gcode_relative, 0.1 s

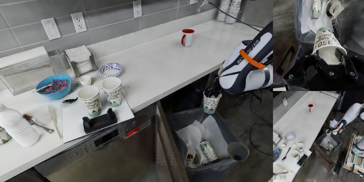R 473 -106 -59, 25 -5 -97, 21 98 0, 53. Camera 160 519 517, 67 -36 -65, -52 -85 -7

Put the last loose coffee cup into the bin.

G91 G1 X-0.2 Y-0.1 Z-27.7 A0.0 B0.0 C0.0 S53.1
